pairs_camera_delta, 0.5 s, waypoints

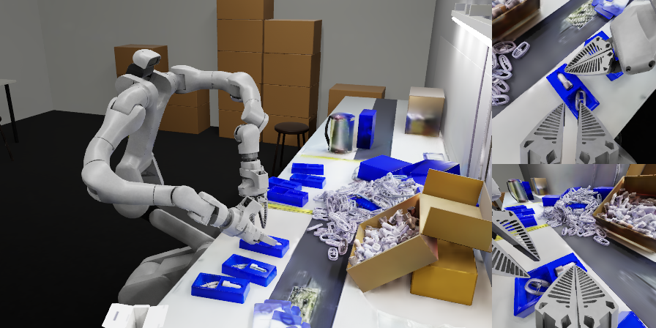R 94 270 1552, 66 42 63, 56 28 -78, 0. L 43 223 1628, 12 99 11, -91 15 -39, 33. Base. Camera 836, 0 -94 -34

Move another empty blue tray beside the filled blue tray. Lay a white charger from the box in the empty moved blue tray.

R: position x=+65 y=-28 z=-3 rotation rx=-0.6 ry=+8.7 rz=+3.7 grip=+33 | L: position x=+61 y=-59 z=+98 rotation rx=+0.5 ry=-8.3 rz=-3.5 grip=+65
